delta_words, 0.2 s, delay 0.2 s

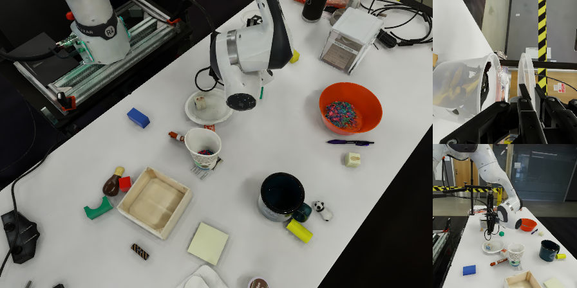R 102 632 740, 14 20 97, 4 -98 20, 10. Camera 764, -1 88 47, 100 1 0

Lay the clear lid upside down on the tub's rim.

R down 30 away 1 tipaway 0 close 10
